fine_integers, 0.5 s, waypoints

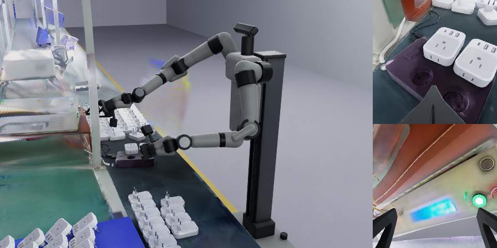R 711 -234 183, 82 -35 -45, 55 71 44, 89. L 540 75 84, 33 -85 -40, -93 -37 0, 0. Camera 921 1695 819, -32 -88 -34, -94 35 0
71136,-23434,18349,9042,18309,716,8919,54031,7534,8448,18313,-12461,11909,0

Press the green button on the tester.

71828,-23652,18350,9074,18320,730,8973,54044,7544,8460,18337,-12444,11921,0
